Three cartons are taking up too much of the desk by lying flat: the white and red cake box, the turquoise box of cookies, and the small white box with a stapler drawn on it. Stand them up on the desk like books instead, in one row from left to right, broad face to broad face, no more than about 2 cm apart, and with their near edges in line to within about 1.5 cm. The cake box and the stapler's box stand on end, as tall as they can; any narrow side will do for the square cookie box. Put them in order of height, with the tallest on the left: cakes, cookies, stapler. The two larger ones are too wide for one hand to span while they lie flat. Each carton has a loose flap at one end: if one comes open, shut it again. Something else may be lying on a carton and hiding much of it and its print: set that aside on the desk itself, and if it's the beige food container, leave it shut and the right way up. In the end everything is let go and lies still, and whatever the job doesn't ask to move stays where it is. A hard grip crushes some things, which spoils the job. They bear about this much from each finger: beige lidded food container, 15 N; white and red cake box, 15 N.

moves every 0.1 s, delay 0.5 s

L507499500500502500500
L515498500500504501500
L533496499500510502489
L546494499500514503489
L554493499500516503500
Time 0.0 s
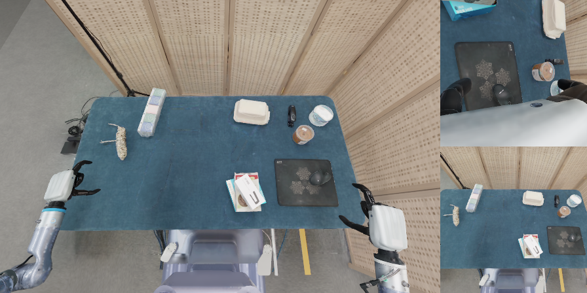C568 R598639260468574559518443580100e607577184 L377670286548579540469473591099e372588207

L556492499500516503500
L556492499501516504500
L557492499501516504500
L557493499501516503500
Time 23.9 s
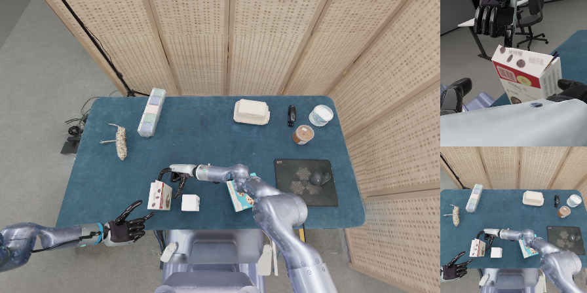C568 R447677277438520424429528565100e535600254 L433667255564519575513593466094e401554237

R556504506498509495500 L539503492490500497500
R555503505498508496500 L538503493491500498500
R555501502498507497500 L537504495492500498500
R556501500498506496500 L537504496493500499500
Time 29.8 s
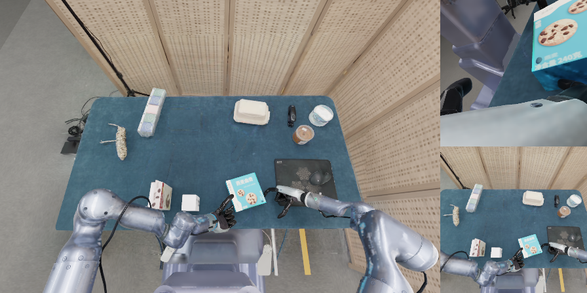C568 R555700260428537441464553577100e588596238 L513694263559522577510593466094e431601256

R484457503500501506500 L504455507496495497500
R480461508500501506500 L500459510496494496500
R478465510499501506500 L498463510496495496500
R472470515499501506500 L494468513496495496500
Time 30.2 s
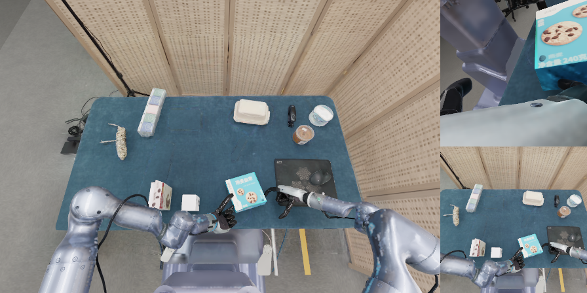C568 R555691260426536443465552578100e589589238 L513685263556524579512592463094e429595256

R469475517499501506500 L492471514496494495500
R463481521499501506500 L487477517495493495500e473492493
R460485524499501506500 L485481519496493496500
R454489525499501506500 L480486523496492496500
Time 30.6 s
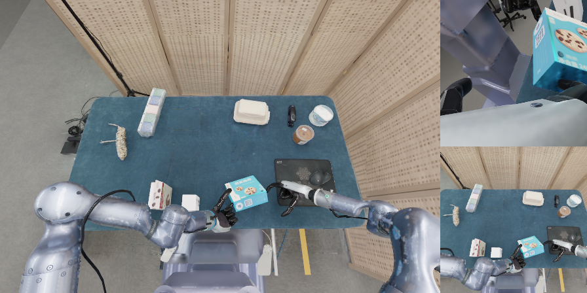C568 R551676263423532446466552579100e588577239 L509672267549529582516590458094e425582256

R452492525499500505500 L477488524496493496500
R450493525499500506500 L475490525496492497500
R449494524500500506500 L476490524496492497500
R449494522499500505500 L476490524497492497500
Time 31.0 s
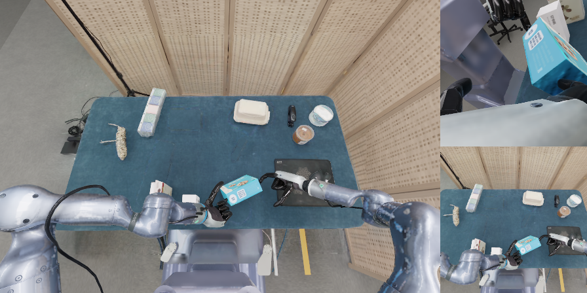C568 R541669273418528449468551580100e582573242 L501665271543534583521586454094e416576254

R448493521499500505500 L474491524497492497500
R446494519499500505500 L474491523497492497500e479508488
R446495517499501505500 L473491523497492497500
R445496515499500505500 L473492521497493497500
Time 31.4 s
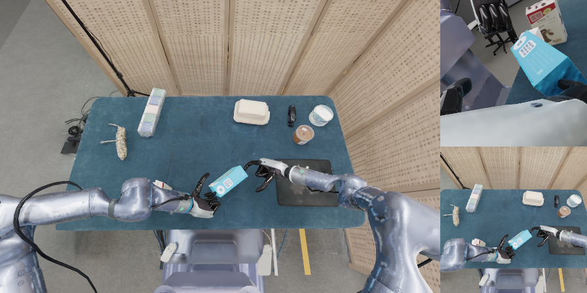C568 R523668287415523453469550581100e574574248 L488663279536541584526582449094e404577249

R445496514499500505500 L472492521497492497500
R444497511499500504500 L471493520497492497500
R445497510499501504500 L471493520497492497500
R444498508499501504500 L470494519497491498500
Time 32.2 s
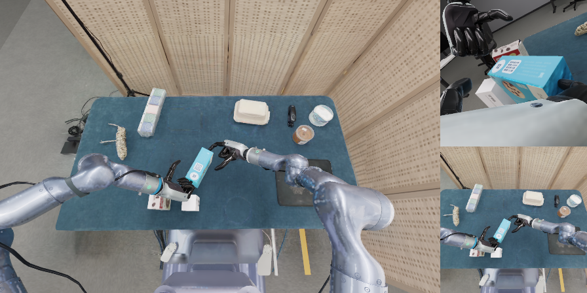C568 R486666305409514461472549582100e554580255 L462662290522552583537574444094e392581241

R467500497499499502500 L484495512500495498500
R476500495 L491494511501496498500
R482500494499499501500 L494494510501497499500
R489500493 L498494510502498499500
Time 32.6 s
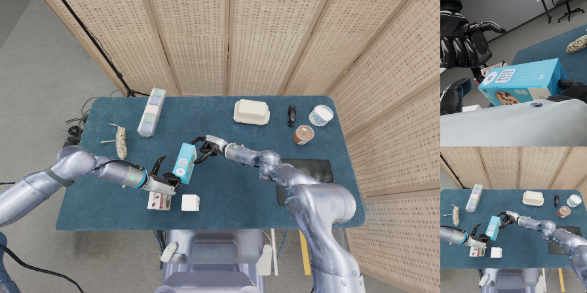C568 R469665309407510464473549583100e545584256 L451662293517556581541570442095e389581238

R492500493 L500494510502498499500e499504500
R494500492 L502494510502498499500
R494500492 L501495509503499499500
R494500492 L500496509503499499500
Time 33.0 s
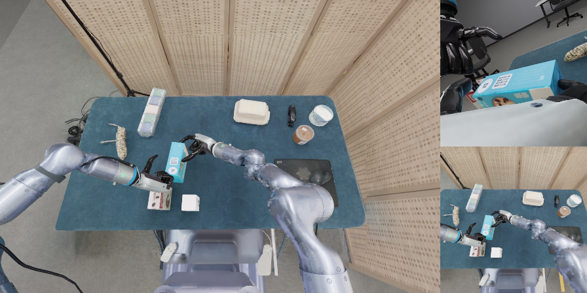C568 R461665311407508465473549583100e539586256 L446662294514558580544569442095e388582237

R494500492 L501495509503499499500
R494500492 L501495509502498499500
R494500492 L501495509502498499500
R494500490500496500500 L501495507503497498500
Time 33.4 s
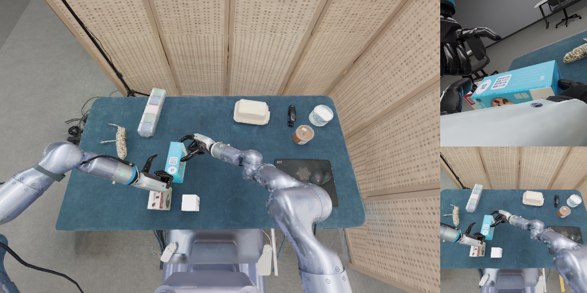C568 R461665311407508466474549583100e539586256 L446662294514559580544568442095e388583237

R493500488500496500500 L501496504503497498500
R492499482501493499500 L500496497504495497500
R491498478501492498500 L499496492504492496500
R491499472501493498500 L498496487504493496500
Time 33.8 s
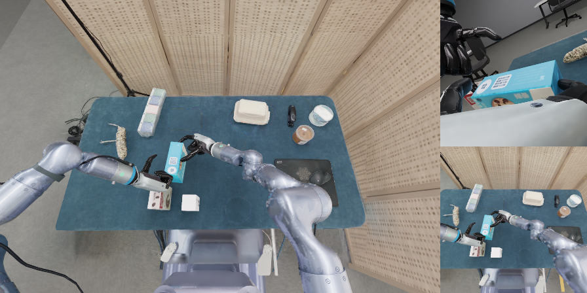C568 R461665311407508465473549583100e539586256 L446662294514559580544568442095e387583236

R492499470500495498500 L498495485504495497500
R495500467498498500500 L499495483504496498500
R497502466 L499495483504497499500
R498504466496501501500 L498498484504498499500
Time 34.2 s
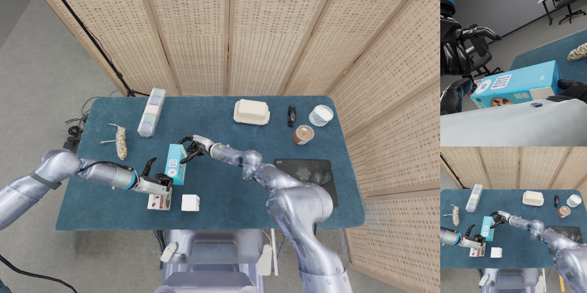C568 R460665307409511460470548582100e539585256 L446662289512558581549567445095e384582232

R497504468496501500500 L498499486504499499500
R496508469 L498503488503498500500
R496511470 L499506489503498500500
R497516472 L499511492504499500500e494509488
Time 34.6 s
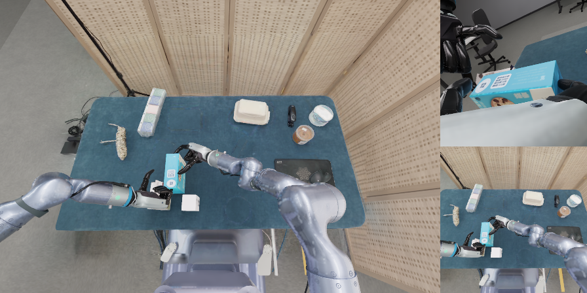C568 R459665295412515455467547582100e542581256 L446663278510557582553566447095e379580224

R497519475 L498514495503499500500e495513490
R498519481 L499512501503498499500
R498517484 L499510504503498499500
R499513488 L500506508503498500500
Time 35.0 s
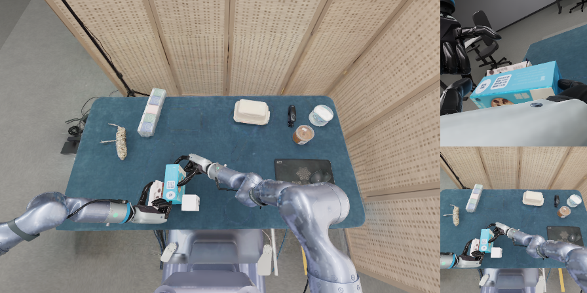C568 R459669285411514457468548582100e540580256 L446666267510557582553567447095e375580217

R499511490 L500503510503499500500
R499508491 L501500511504499499500
R499507491498498499500 L499500511503499499500
R499506491498498499500 L499499511503499500500
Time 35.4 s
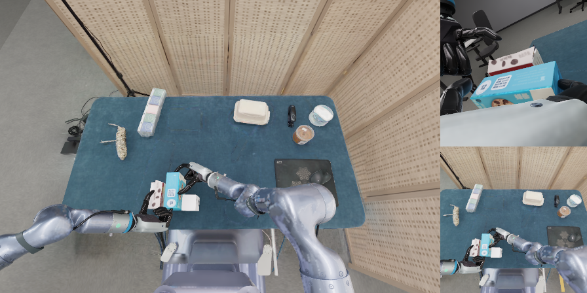C568 R459674281411514457468548582100e537583256 L446672263510557582553566447095e374583215

R499506490498498499500 L498498510503498500500
R499506490498498499500 L498497510503498500500
R500506490498498499500 L498497510503498500500
R500505490499498498500 L498497510503499500500
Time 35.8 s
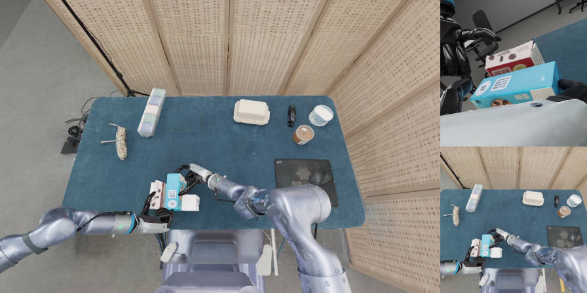C568 R458676281410513457468548582100e537585256 L446674263511556582553567447095e374585215

R500505490499498498500 L498497510503499500500
R500505490498498499500 L498497510503499500500
R500505490498498499500 L498497510503498500500
R499505490498497499500 L498497510503498500500
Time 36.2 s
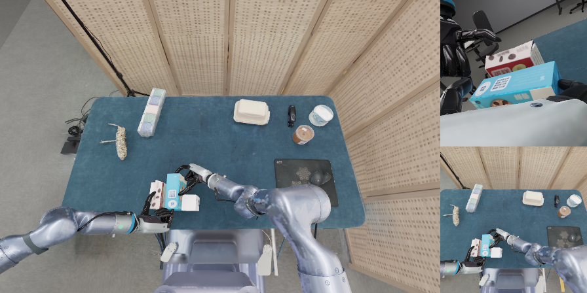C568 R458676281410513457468548582100e537585256 L446674263510556582553567448095e374585215

R499505490498497498500 L498497510
R500505490499498498500 L498497510
R500506490 L498497511
R500505490 L499497511
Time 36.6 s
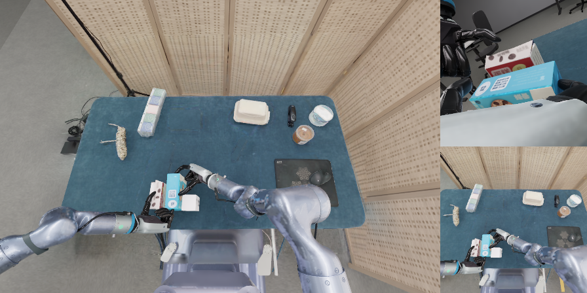C568 R458676281410513457468548582100e538585256 L446674263510556582553567448095e374585215

R499505490498498499500 L498497510
R499505490498498499500 L498497510
R500503498499499499500 L499499503501500500500
R500500505500500500500 L500501495499500500500
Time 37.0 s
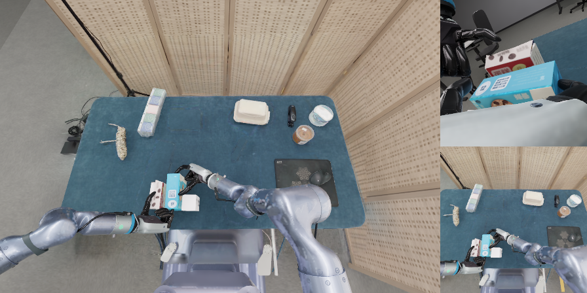C568 R458676281410513457468548582100e538585256 L446674263510556582553567448095e374585214

R500499511 L500501489
R500498515 L500500484
R499496509 L499497489
R500494503 L499494496
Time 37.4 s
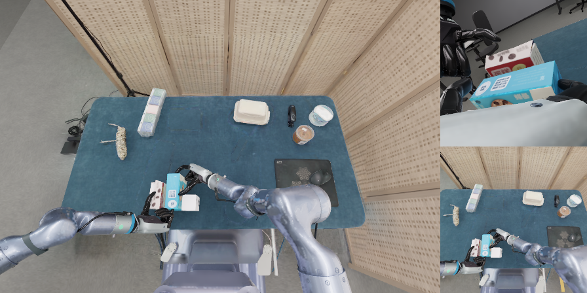C568 R458676281411513457468548581100e538586256 L446674263511556582553567448095e374584214

R499486502 L499485498
R498480503 L500479496
R508476502 L489487487
R520476499 L478496478
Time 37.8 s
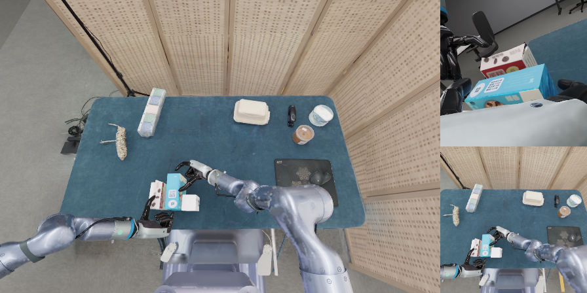C568 R459675285410513457468548582100e540585256 L446673258511556582553567447095e373582212

R524480498 L475501475
R520482498 L479500479
R515485498 L483500484
R512488499 L486500487
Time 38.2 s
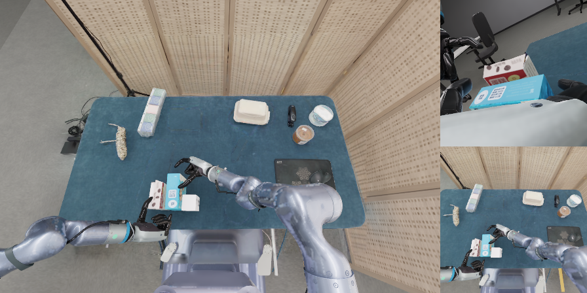C568 R461667287411513457468548582100e544579256 L443667255511555583552567448095e373578206

R508493498 L491499492
R505496498 L494500495
R502498499 L498500498
hold
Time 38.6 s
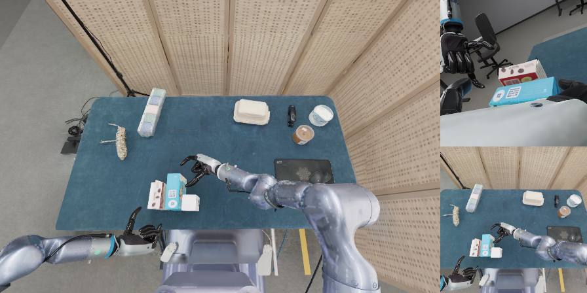C568 R469660287410513457468548582100e550573255 L436667247511556582552567448095e372575196

hold
hold
hold
hold
